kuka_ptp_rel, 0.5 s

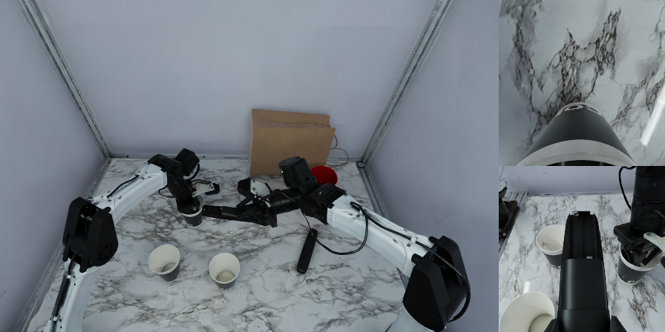R joints 37 101 84 -23 -46 -30, 303 -25 253, 1 90 -44, 100 -1 -1, 33. L joints -27 135 122 -66 11 42, 430 139 82, 8 -24 -97, -94 -34 1, 27. Camera -88 -29 853, 68 -2 -73, -1 -100 2

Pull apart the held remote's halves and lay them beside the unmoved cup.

R: GRIP(0.0)
L: PTP_REL {A1 1.98, A2 -3.54, A3 10.76, A4 -9.46, A5 6.58, A6 2.79}
L: GRIP(53.6)
